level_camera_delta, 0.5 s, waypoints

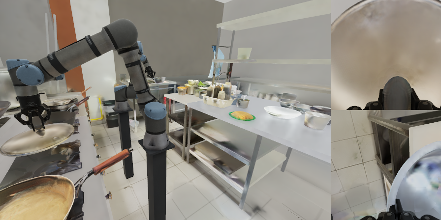R -152 225 1886, 45 88 -17, 85 -36 39, 4. L -637 323 642, 1 100 0, 70 0 72, 35. Camera 461, 0 33 94, 100 -1 0

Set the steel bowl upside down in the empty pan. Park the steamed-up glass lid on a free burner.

R302446461476436495496 L524599463500491500465
